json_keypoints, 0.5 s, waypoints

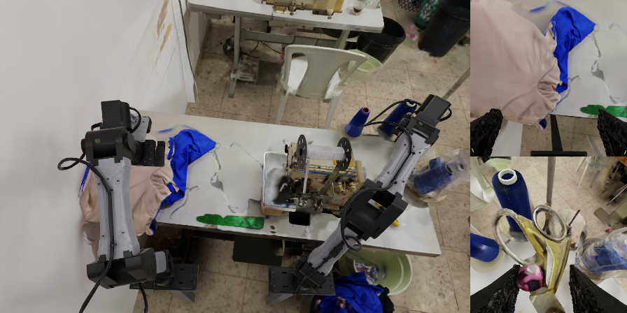R 414 -561 273, 51 -52 -68, -69 -72 3, 48. L 271 263 309, 44 -1 -90, 0 -100 1, 94. Camera -138 17 988, 52 -1 -85, 2 -100 3
{"right": {"points": [352.5, -498.2, 355.2, 437.4, -536.2, 272.1, 390.6, -585.0, 274.2]}, "left": {"points": [218.0, 263.4, 416.2, 271.5, 205.7, 309.2, 271.1, 319.7, 308.3]}}

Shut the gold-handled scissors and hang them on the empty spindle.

{"right": {"points": [371.4, -549.1, 305.0, 445.8, -611.0, 227.8, 394.8, -643.7, 228.7]}, "left": {"points": [217.8, 263.3, 416.3, 271.4, 205.6, 309.3, 271.0, 319.6, 308.4]}}
